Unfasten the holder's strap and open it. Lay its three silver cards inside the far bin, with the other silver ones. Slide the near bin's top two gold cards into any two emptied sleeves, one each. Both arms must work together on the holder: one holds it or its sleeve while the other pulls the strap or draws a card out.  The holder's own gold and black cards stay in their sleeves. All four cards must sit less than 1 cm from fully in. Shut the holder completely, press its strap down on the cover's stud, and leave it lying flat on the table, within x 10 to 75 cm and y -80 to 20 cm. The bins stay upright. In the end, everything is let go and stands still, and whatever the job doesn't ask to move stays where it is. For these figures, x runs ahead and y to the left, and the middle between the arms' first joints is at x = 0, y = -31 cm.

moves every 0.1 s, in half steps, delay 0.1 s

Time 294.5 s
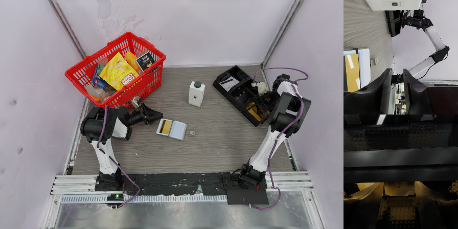C561 R620737387485596524585500553053 L481712369588506547506400500020

R503506498499500498505
R503506498
R502506499
R502506499
R502506499
R503506498
R503506498
R503506498
R502506499
R502506499
R502506499
R504506499
R503494498
R503480498
R503464498
R503450498
R505422496
R506398501
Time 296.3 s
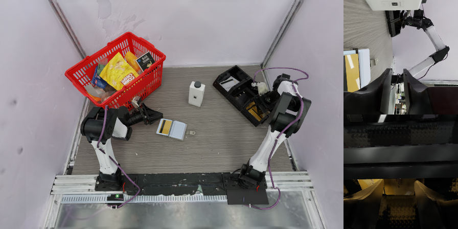C561 R620735387484596523584501554053 L481712369588506547506400500020

R504378499
R504366495
R500354487
R497344482
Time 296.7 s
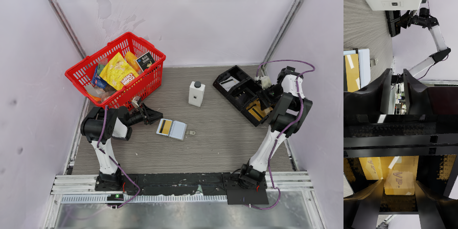C561 R621724389484596523584501554053 L481712369588506547506400500020

R496376478
R493414475
R491456469
R493464475
